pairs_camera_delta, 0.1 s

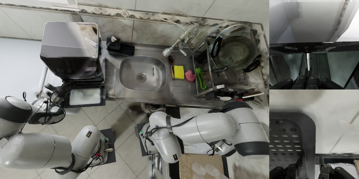R 763 376 996, 53 26 81, -4 96 -27, 40. L -442 -100 900, 47 -83 29, 12 -26 -96, 4. Camera 1014, 8 -26 -96

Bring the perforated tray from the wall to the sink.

R: position x=-2 y=-1 z=+1 rotation rx=+0.1 ry=+0.1 rz=+0.1 grip=-1 | L: position x=-2 y=-2 z=+3 rotation rx=+0.1 ry=+0.6 rz=-0.2 grip=-3
